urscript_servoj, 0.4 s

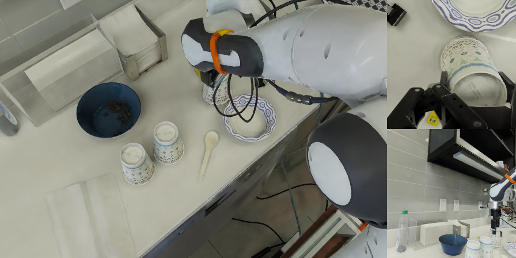R joints -15 11 -3 -120 1 131 -28, 546 -176 96, -1 -1 -100, -19 98 -1, 66. Camera 165 233 882, 34 -29 -89, -64 -77 0
servoj([-0.2550, 0.1835, -0.0587, -2.0877, 0.0090, 2.2836, -0.4929])
rq_move(65)

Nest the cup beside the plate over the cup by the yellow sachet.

servoj([-0.2589, 0.1698, -0.0578, -2.1116, 0.0205, 2.2967, -0.5001])
rq_move(66)
